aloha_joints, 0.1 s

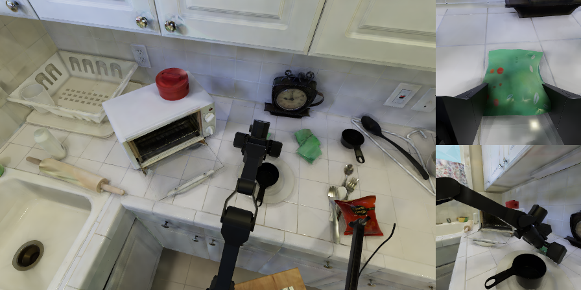R joints -29 129 102 -18 1 1, 525 -299 14, 62 -37 -69, -51 -86 0, 63. Camera -7 -6 820, 56 -12 -82, -23 -97 -1
[-0.513, 2.247, 1.788, -0.308, 0.018, 0.017, 0.73]

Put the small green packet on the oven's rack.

[-0.513, 2.217, 1.760, -0.295, 0.018, 0.015, 0.66]
